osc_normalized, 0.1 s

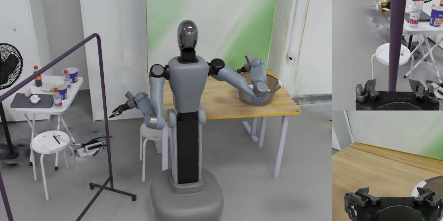R 297 -449 286, 74 31 -60, 38 -92 -1, 103. L 179 533 85, 31 76 -58, 93 -37 0, 73. Camera -2485 587 1732, 84 -15 -52, -17 -98 0

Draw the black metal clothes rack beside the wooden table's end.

[0.000, 0.000, 0.000, 0.000, 0.000, 0.000, -1.00, 0.054, 0.106, -0.002, -0.003, 0.000, -0.004, 0.37]
